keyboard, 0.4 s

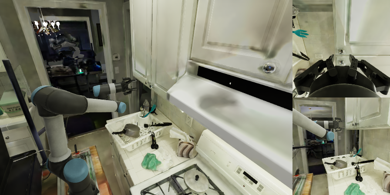R -90 418 1042, 91 0 41, 0 -100 0, 55. Camera 917, 0 45 89, 100 0 0

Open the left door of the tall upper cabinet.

> d49 r2 w19 x11
